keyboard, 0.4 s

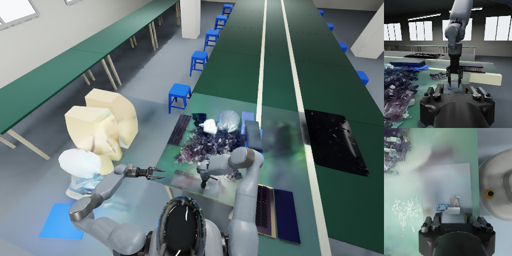R 74 1253 462, -1 100 0, -34 0 -94, 48. L -222 1100 487, 99 17 0, -1 1 -100, 43. Camera 1284, -1 77 64, 100 2 0

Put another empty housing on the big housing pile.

R> d1 f11 x1 L> x1
